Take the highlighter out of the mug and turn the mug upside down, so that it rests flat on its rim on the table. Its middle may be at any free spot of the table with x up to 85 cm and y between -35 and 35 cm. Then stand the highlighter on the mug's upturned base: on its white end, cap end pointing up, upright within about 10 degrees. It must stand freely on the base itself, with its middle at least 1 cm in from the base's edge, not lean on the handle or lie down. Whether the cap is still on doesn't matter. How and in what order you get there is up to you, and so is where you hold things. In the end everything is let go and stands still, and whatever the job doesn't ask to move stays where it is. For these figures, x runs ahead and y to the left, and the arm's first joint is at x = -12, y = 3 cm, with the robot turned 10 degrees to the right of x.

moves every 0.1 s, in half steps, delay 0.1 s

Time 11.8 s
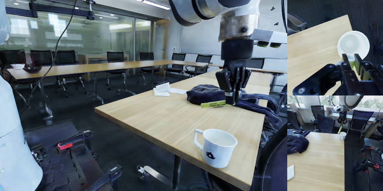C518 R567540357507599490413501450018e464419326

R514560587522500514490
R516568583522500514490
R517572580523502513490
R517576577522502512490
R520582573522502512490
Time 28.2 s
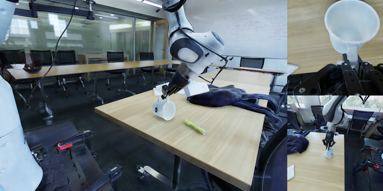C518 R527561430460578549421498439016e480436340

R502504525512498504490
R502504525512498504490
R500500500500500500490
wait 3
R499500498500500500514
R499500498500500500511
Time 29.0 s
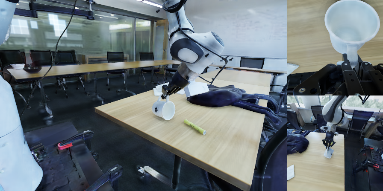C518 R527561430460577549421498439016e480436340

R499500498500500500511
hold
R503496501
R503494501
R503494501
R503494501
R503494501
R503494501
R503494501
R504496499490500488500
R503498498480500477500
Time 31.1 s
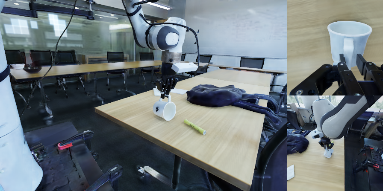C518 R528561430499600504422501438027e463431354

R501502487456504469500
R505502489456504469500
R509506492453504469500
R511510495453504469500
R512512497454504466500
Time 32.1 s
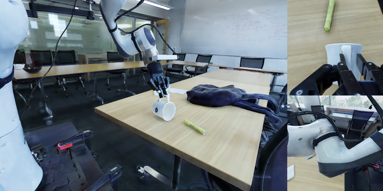C518 R527560427534583456422499438027e451439371

R515510504467502472500
R513510506478502481500
R514508503488502489500
R513502498493504493500
R511498498494504494500
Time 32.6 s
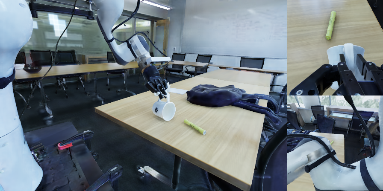C518 R529561428544570444422500438027e447448378

R506500498495504496500
R502504499495502496500
R500508500
R500506500
hold
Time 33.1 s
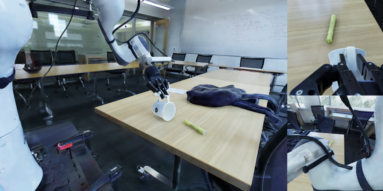C518 R529561427545568442421500439027e447450379

hold
hold
hold
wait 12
R498500497
R498502497
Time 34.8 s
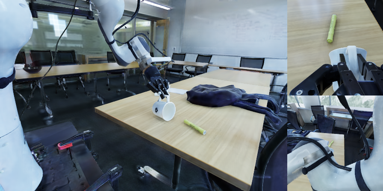C518 R530561428545568442421500439027e447450380

R498502497501500502473
R499502498501500502473
R498502501501500502475
R498502501501500502484
R499502503501500502484
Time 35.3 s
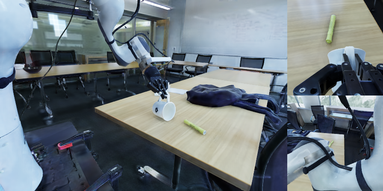C518 R529561427545568442421500439016e448449379

R499502503501500502484
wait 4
R501480502511500509490
R500458500523500516490
R502448496534502526490
R502442489541504533490
R502454484545504535490
R501470483545502535490
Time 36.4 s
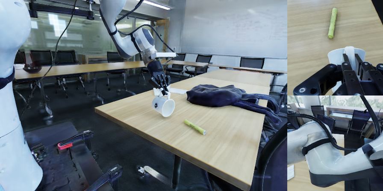C518 R530556428536581453420500440016e450442373

R498486482545502535490
R496498483544500533490
R497504485544500533490
R498506487545500532490
R501508487545502532490
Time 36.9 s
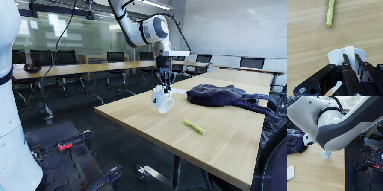C518 R531554426516596478419500441016e456432360

R504508488545502532490
R507512488546502530490
R508514490546502530490
R508518490546502530490
R509520492546502530490
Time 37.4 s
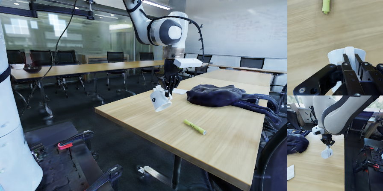C518 R532558424495600506418499443016e463429350

R510526493548502528490
R514532496548502528490
R516544499548502528490
R518556502548502528490
R518564505549502530490
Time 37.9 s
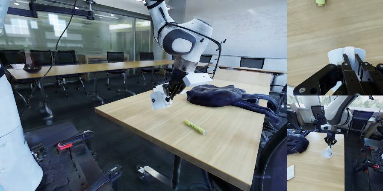C518 R532564420476590536417500444016e473431342

R516564509546500530490
R517546515537500523490
R522538522533500521490
R520528527531500518490
R518528527528500517490
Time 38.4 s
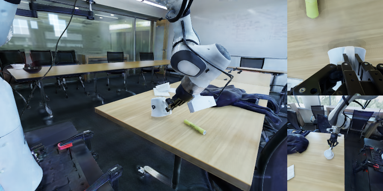C518 R532573418466578552416500445016e484438337

R517528525525502517490
R516526521524502515490
R517520518519502511490
R517518518516500509490
R515516516512500507490
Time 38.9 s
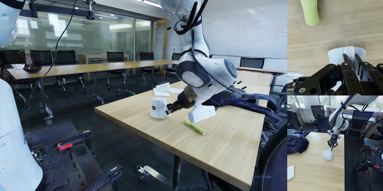C518 R532577419461570560416500445016e490444335

R515516516509500506490
R513516516508500504490
R514518514508500504490
R513518513508500504490
R513518513507500503490
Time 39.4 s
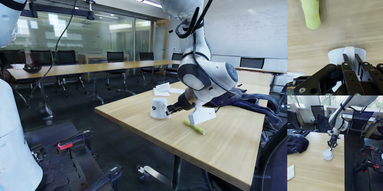C518 R533578420460569561416500445016e491446335

R512516511507500503490
R512514511507502503490
R512512511507502503490
R512512511507502503490
R514512510507502503490
R513510508507500503490
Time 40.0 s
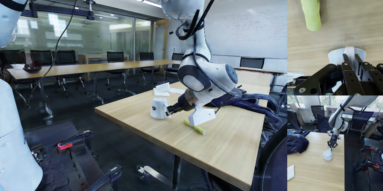C518 R533579420460568561416500445016e492447335

R512508507
R508502504
R504498502
hold
hold
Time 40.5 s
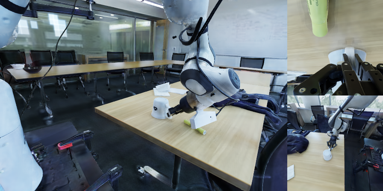C518 R534580421459566563416501445016e494450335

R497498499
R497498499
R497498499
R497498499
R497498499
R496498498
R498498497
R498498497
R498498497
R498498497
R498498497
R498498497
R498498497
R498498497498500501526
R498498497498500501526
R498498497498500501526
R498500497497500499518
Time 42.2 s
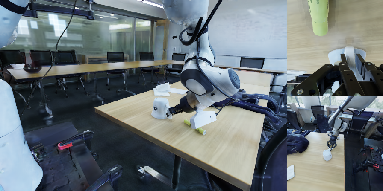C518 R534580421459566563416501445028e494450335

R498500497497500499509
R498502497
R498504497
R498504497
R501504497
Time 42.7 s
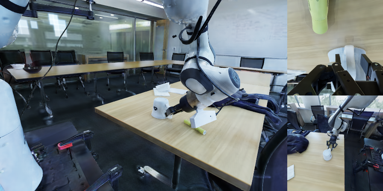C518 R534580421459566563416501445042e494449335

hold
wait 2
R514482481489502495500
R527464461481502489500
R533454456469502482500
R530452459462502475500
